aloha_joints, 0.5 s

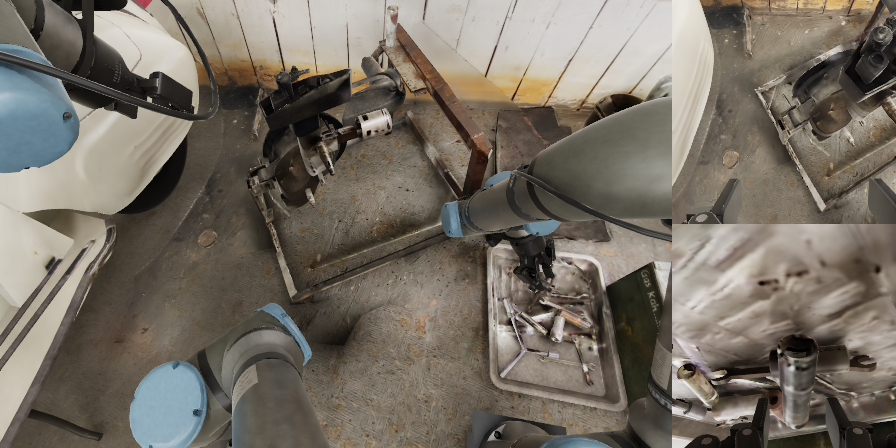R joints -75 -134 -113 -62 65 -28, 425 -423 56, -42 -55 -72, 79 -61 1, 43. L joints -45 -54 -110 -86 72 40, 372 346 603, 46 -1 -89, 3 -100 2, 88. Camera 33 4 944, 48 14 -87, 17 -98 -7
[-0.783, -0.949, -1.922, -1.507, 1.257, 0.699, 1.00, -1.314, -2.335, -1.974, -1.090, 1.132, -0.489, 0.50]

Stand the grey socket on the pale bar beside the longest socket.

[-0.783, -0.949, -1.922, -1.507, 1.257, 0.699, 1.00, -1.310, -2.346, -1.977, -1.077, 1.129, -0.493, 0.05]
